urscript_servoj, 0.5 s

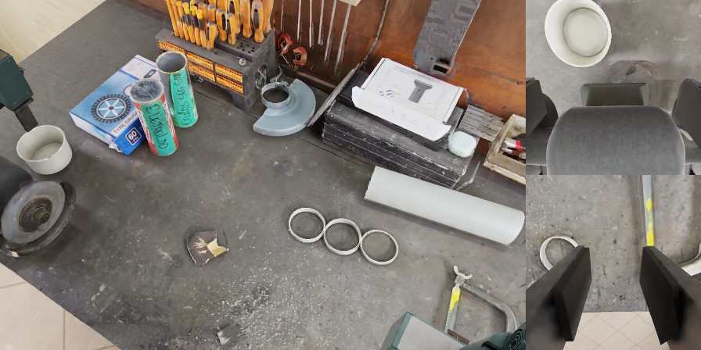R joints -81 76 99 -119 16 124 -1, 410 -391 178, 9 0 -100, -1 -100 0, 30. L joints -108 -87 103 -114 -9 132 -17, 422 423 217, -2 1 -100, 0 -100 -1, 80. Camera 214 -255 813, 47 30 -83, 53 -84 0
servoj([-1.4080, 1.3249, 1.7288, -2.0724, 0.2758, 2.1684, -0.0146]) # right
rq_move(158) # right
servoj([-1.8891, -1.5225, 1.8003, -1.9925, -0.1515, 2.3117, -0.2953]) # left
rq_move(0) # left

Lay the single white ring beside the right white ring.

servoj([-1.7536, 1.3670, 1.5525, -2.1418, 0.1809, 1.7202, 0.1377]) # right
rq_move(164) # right
